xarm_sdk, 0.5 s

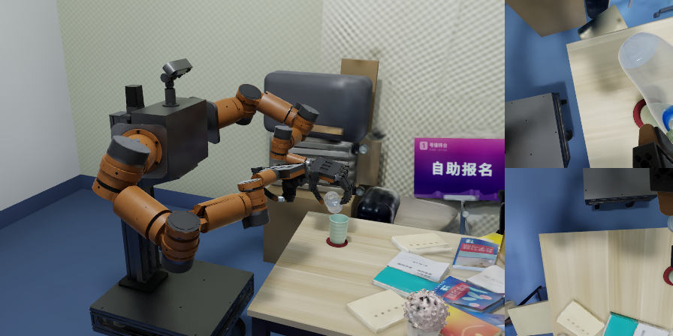R 551 -95 263, 0 0 -100, -70 -71 0, 19, tips -94 -81 142, -93 -108 141, -59 -112 139, -37 -90 43, -19 -109 34. L 686 183 162, -2 -11 -99, 86 51 -7, 47, tips -91 65 156, -116 136 141, -88 150 140, -37 90 43, -19 109 35. Base. Head 0 49. Camera 1011 -1560 947, -34 87 -34, 93 37 0
right.set_servo_cartesian([551.3, -95.0, 263.4, -179.9, 0.0, -44.6])
right.set_gripper_position(107)
right.move_thumb(-94.1, -80.6, 141.8)
right.move_index(-93.3, -108.4, 141.1)
right.move_middle(-59.0, -111.9, 138.7)
right.move_ring(-37.1, -90.3, 43.2)
right.move_little(-19.2, -109.1, 34.4)
left.set_servo_cartesian([686.0, 182.8, 162.3, -175.8, 4.8, 121.1])
left.set_gripper_position(264)
left.move_thumb(-91.2, 65.5, 155.5)
left.move_index(-115.5, 136.0, 141.4)
left.move_middle(-88.0, 150.3, 139.5)
left.move_ring(-36.6, 90.2, 42.9)
left.move_little(-18.6, 109.3, 34.5)
base.move(0.0, 0.0, 0.0)
head.move(0.0, 48.7)

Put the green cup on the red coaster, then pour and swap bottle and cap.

right.set_servo_cartesian([551.4, -94.9, 263.4, -179.9, 0.0, -44.5])
right.set_gripper_position(101)
right.move_thumb(-94.8, -80.7, 141.8)
right.move_index(-93.9, -109.1, 141.2)
right.move_middle(-59.1, -112.0, 138.7)
right.move_ring(-37.2, -90.5, 43.0)
right.move_little(-19.4, -109.3, 33.9)
left.set_servo_cartesian([725.0, 222.7, 158.3, -187.6, -12.8, 123.6])
left.set_gripper_position(249)
left.move_thumb(-91.4, 65.3, 155.7)
left.move_index(-115.7, 136.2, 141.4)
left.move_middle(-88.4, 150.9, 139.8)
left.move_ring(-36.6, 90.4, 43.1)
left.move_little(-18.8, 109.5, 34.5)
head.move(0.0, 48.6)
